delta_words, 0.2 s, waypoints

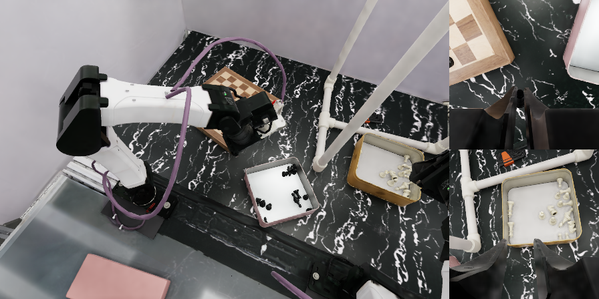R 445 475 223, 38 43 82, 86 16 -49, 30. L 46 607 352, 31 90 30, 41 16 -90, 8. Camera 712, 1 87 49, 100 -1 0

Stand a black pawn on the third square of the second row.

R left 1 tipaway 0 close 1 L left 20 up 10 away 60 tipaway 9 ccw 2 tipright 17 close 6
